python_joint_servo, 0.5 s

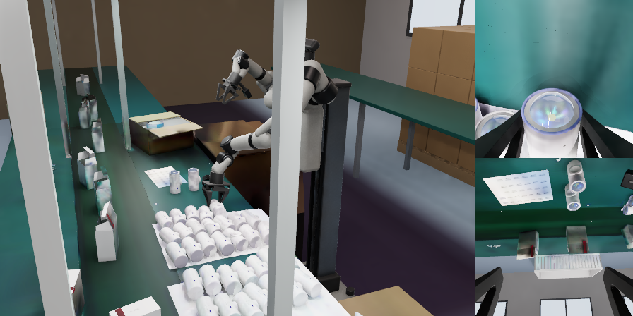R joints 48 78 111 -140 22 -67 -90, 281 -248 385, 58 2 -81, 0 100 3, 89. L joints -46 21 -79 -91 -9 70 -41, 421 76 32, 16 16 -97, -98 -6 -17, 48. Camera 905 1708 853, -32 -88 -34, -94 34 0
right.servo_j([0.829, 1.361, 1.939, -2.439, 0.381, -1.163, -1.576])
right.gripper.move(0.089)
left.servo_j([-0.802, 0.361, -1.383, -1.582, -0.155, 1.217, -0.712])
left.gripper.move(0.048)

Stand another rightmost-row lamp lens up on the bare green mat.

left.servo_j([-0.858, 0.390, -1.389, -1.668, -0.123, 1.261, -0.736])
left.gripper.move(0.034)
